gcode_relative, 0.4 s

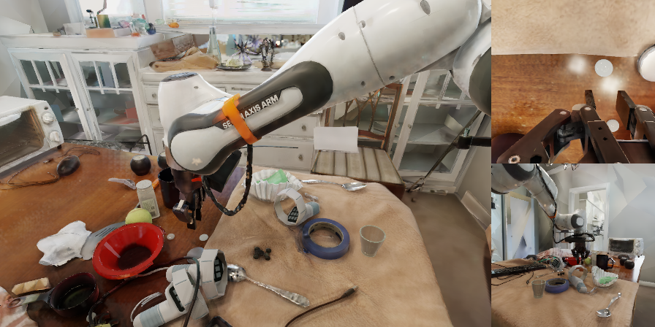R 755 172 51, 3 0 -100, -27 96 0, 29. Camera 384 532 507, 45 -73 -51, -85 -52 -1

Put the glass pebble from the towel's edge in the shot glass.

G91 G1 X-0.1 Y0.1 Z0.4 A-0.2 B0.0 C-0.4 S30.1
